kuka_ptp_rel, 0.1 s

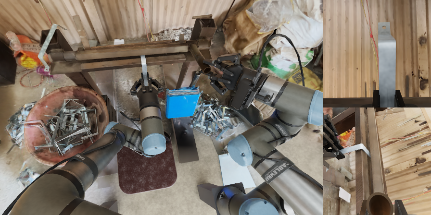R joints -71 -76 -129 2 111 -75, 503 -194 847, 70 64 -33, 49 -9 87, 31. L joints -118 -118 -118 44 117 174, 585 2 692, 98 0 -21, 0 100 0, 18. Camera 228 23 1286, 33 -11 -94, -16 -99 6

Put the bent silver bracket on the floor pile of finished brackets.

R: PTP_REL {A1 -0.41, A2 0.02, A3 1.82, A4 -3.42, A5 0.65, A6 0.29}
R: GRIP(31.5)
L: PTP_REL {A1 0.02, A2 0.54, A3 -0.13, A4 -0.98, A5 -0.09, A6 -0.35}
L: GRIP(0.3)
